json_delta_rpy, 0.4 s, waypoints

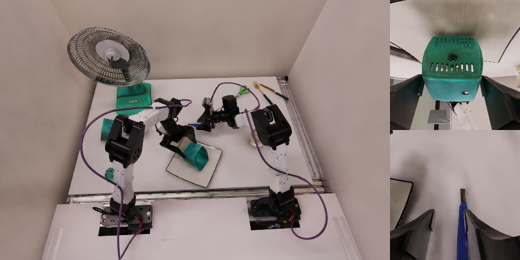R 424 -10 47, 13 95 -29, 99 -15 -6, 40. L 264 50 87, -27 -34 -90, 79 -61 -1, 78. Camera -210 42 964, 55 -3 -84, -5 -100 0

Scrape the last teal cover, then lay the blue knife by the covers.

{"right": {"position": {"x": 19.0, "y": -2.3, "z": 4.4}, "rotation": {"roll": -0.3, "pitch": -3.0, "yaw": -2.1}, "grip": 0.49}, "left": {"grip": 0.66}}
